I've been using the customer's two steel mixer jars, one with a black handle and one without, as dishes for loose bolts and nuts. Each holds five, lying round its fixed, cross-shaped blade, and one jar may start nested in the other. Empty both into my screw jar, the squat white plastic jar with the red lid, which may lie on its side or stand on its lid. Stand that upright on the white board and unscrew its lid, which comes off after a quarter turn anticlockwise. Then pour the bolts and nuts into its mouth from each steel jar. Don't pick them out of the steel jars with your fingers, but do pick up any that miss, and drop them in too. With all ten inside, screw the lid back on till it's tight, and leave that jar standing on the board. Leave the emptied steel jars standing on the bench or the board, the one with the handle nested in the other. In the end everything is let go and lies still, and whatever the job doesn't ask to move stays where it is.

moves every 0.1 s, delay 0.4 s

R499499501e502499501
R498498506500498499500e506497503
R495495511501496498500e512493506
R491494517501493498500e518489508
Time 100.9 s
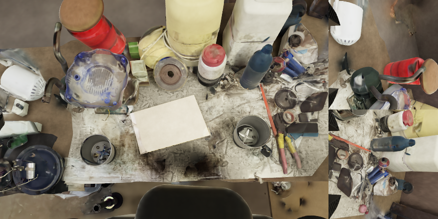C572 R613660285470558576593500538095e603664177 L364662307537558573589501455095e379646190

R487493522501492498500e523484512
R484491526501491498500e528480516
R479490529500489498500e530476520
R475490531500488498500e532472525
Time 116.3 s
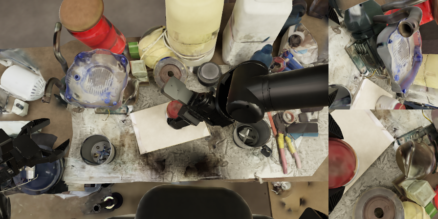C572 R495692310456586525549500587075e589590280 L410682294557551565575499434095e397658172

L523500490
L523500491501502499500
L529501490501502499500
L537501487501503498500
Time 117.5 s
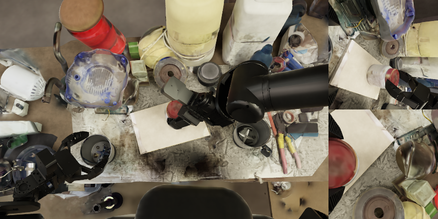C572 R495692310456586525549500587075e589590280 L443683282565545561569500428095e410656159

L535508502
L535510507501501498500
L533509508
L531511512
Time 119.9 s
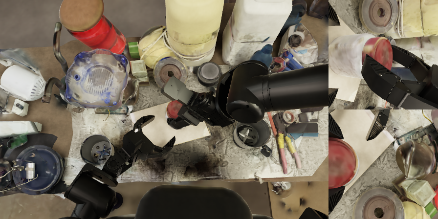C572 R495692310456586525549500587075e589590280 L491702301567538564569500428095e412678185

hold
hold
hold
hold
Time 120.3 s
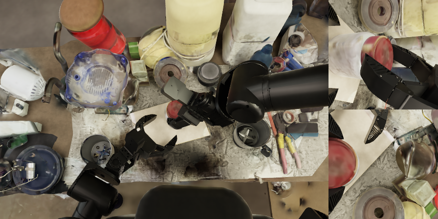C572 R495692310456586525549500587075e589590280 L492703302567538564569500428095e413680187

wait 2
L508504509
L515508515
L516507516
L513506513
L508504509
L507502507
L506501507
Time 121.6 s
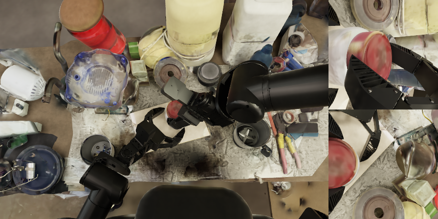C572 R495692310456586525549500587075e589590280 L499707309567538564570500428095e418685195

L504499504
L502500502501500500493
L500500500500500500493
L499500499500500500460
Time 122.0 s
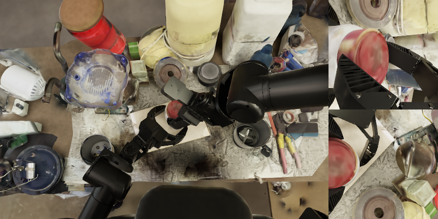C572 R495692310456586525549500587075e589590280 L501707311567538564570500428095e419686197

L498499498500500500460
R500501498 L499499498500500500460
R500501498 L499500499500500500460
R501501499 L500500499500500500460
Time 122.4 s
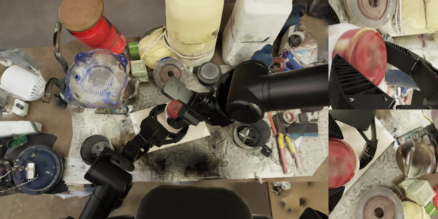C572 R495692310456586525549500587075e589590280 L501706312566537565570500428089e420686198

hold
R501501499
hold
hold
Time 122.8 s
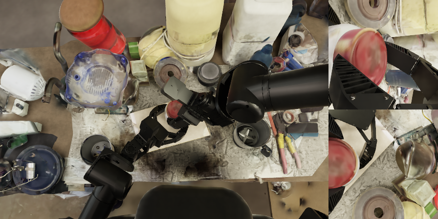C572 R495692310456586525549500587075e588590280 L501706312566537565570500428088e420686198

hold
R500501498499492499490
R500501497499484499490
R501501498500482499490
R501501498500482500490
R501501498500481500490
R502501498500482499490
R502501499500482499490
R502501499500482499490
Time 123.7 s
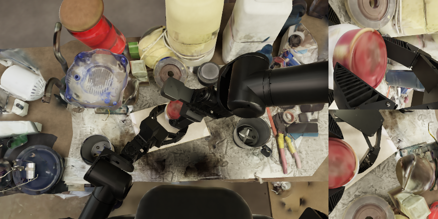C572 R494693309451586513525500597075e588589280 L501706312566537565570501429088e420686197

R502501499500482500490
R502501499500482500490
R502501499500483499490
R502501500500482499490
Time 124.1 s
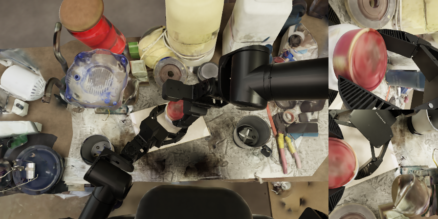C572 R494693308450587501501500600075e587589280 L501706312566537565570500428088e420686197

R502501500500482500490
R502501500500482500490
R502501500500482500490
R502501500500482499490
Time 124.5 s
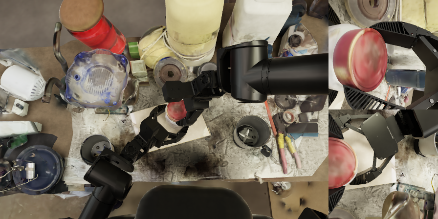C572 R494693307452587487474500596075e586590281 L501706312566537565570500428088e420686197

R502501500500482499490
R502501501500482500490
R502501501500482500490
R502501501500482500490
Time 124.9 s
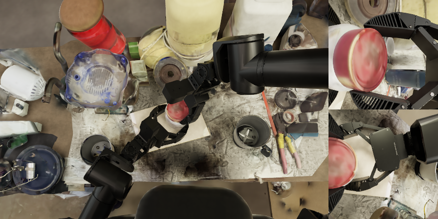C572 R495693306457587474448500586075e583592284 L501706312566537565570500428088e420686197

R502501501500482500490
R502501501501482499490
R502501502501490499490
R501501502e500506501
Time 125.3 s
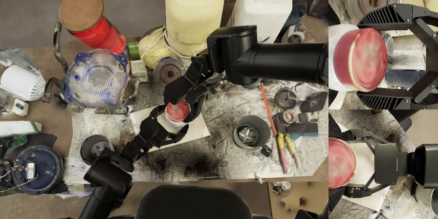C572 R495693305466587463427500568075e578596286 L501706312566537565570500428088e420686197

R501501502
R501501502
R501501502
R501501502
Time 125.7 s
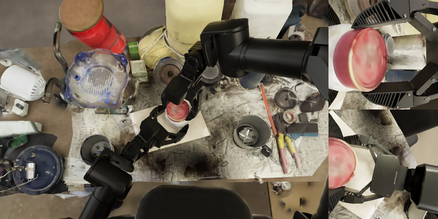C572 R496693305474587458415500553075e573600288 L501706312566537565570500428088e420686197

R501501502
R501501502
R501495502
R501489502
R501478502
R500471502
R500480502
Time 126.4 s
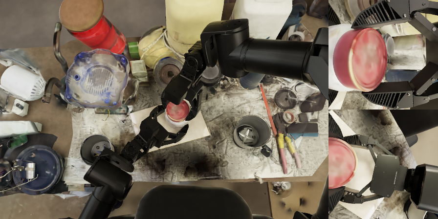C572 R496693305474587458415500553075e574600288 L501706312566537565570500428088e420686197

R498491501
R499497499
R499497500
R499497500
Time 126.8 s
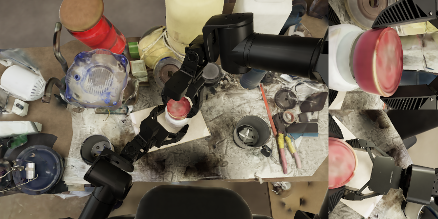C572 R497686305474587458415501553075e575597287 L501706312566537565570500428088e420686197

hold
hold
hold
hold
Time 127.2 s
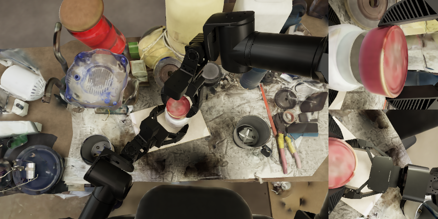C572 R496685305474587458415500553075e576596287 L501706312566537565570500428088e420686197

R502497503500501501490e503501499
R508490511500505501490e513502497
R517480522500509502490e525504494
R527470531500514504490e537505489
R539461538500518504490e546507483
R553455540499521505490e551509477
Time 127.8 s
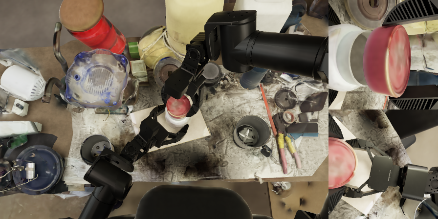C572 R497683307473587459416500555075e578596286 L501706312566537565570500428088e420686197

R564451538499524506490e554510470
R576451532498526506490e554511463
R583451522497525507490e551512459
R586454513497524507490e545513456
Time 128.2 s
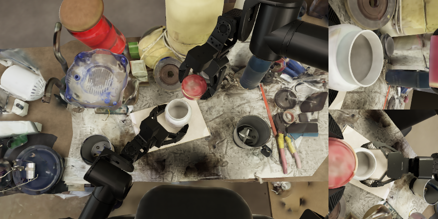C572 R511670319461585465430497571075e593598280 L501706312566537565570500428088e420686197

R585458504497524507490e539512454
R577463496497521507490e532511456
R565471490498517506490e524509462
R549479490499513504490e516507470
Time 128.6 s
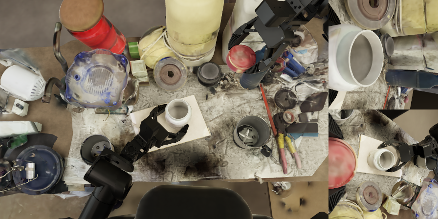C572 R543650330444580478460497591075e614602266 L501706312566537565570500428088e420686197

R529488493499508502490e509504482
R510496497e503502494
R502501499
hold
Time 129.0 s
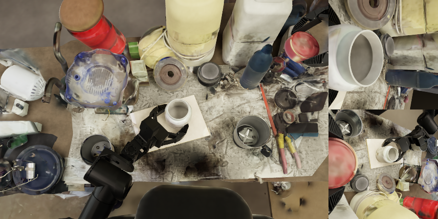C572 R572636328433574493487498599075e626606250 L501706312566537565570500428088e420686197

hold
hold
L500500500500500500514
L500500500500500500508
